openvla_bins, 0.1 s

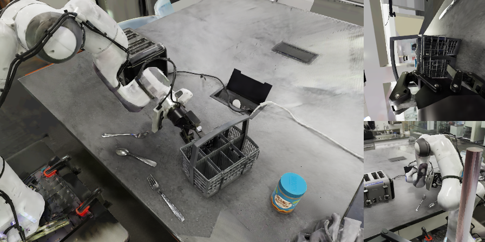R 68 82 876, 56 73 -40, -13 55 82, 88. Camera 765, 0 -70 -72

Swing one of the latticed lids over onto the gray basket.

128 128 128 128 128 128 255
